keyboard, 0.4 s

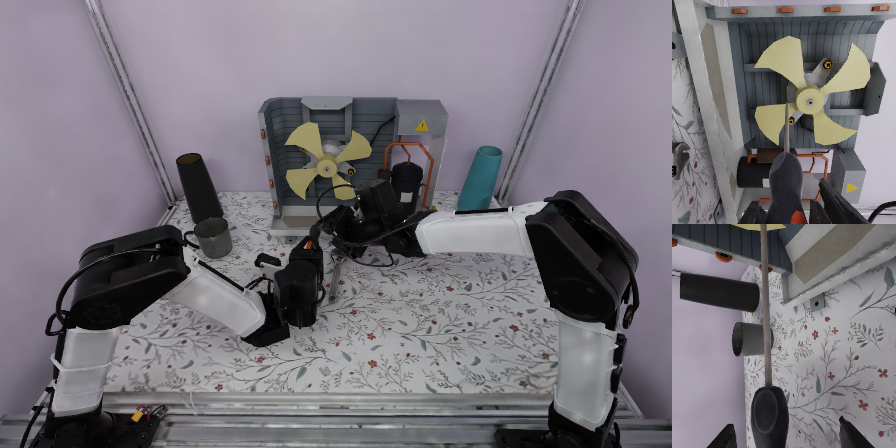R -24 495 560, -67 50 56, 56 82 -6, 60. L -64 501 525, 3 1 100, 2 -100 1, 29. Camera 661, -1 64 77, 100 1 0

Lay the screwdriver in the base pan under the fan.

R> a9 f7 w7 x1 L> x29
